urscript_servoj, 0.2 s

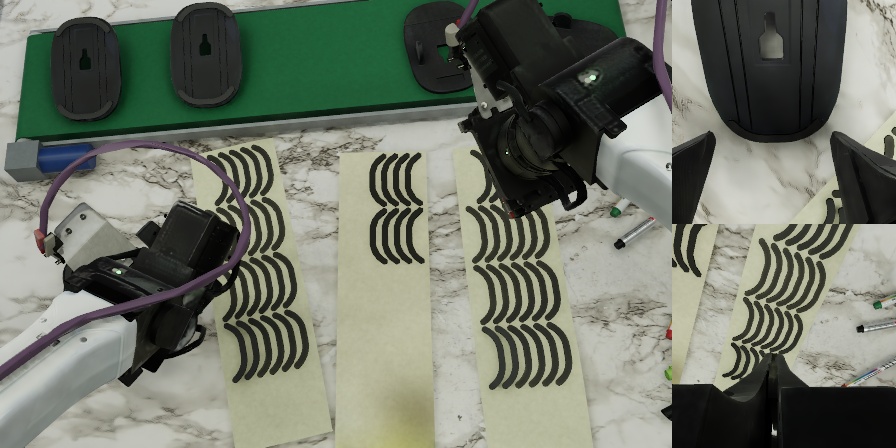R joints 34 105 94 -60 4 7, 325 -94 140, 30 14 -94, 43 -90 1, 0. L joints -24 79 38 -40 -35 -74, 231 285 27, 35 48 -80, 79 -61 -2, 87. Camera 4 0 852, 38 10 -92, 4 -99 -9
servoj([0.5990, 1.8369, 1.6403, -1.0530, 0.0645, 0.1292]) # right
rq_move(255) # right
servoj([-0.4114, 1.3730, 0.6568, -0.6927, -0.6144, -1.2835]) # left
rq_move(2) # left

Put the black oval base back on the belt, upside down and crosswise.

servoj([-0.3930, 1.3937, 0.6394, -0.6408, -0.6228, -1.2880]) # left
rq_move(0) # left
